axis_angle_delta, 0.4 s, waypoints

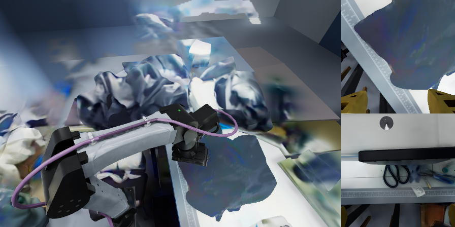R 272 -201 321, 47 1 -88, -1 -100 -2, 93. L 253 266 164, 23 7 -97, 88 -45 18, 53. Camera 135 -2 701, 11 67 -73, 99 -17 0

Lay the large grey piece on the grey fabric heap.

left position: -1.3 3.6 -9.5; rotation: -0.25 0.17 0.95 33.8; gripper: 5.2
